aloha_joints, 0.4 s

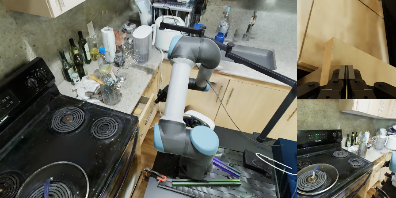R joints -267 -32 95 -127 -52 48, 522 319 57, -39 60 -70, -82 -58 -4, 1. Camera -482 92 1109, 68 20 -71, 28 -96 0
[-4.652, -0.559, 1.664, -2.215, -0.903, 0.838, 0.02]

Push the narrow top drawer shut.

[-4.623, -0.510, 1.601, -2.162, -0.844, 0.766, 0.00]
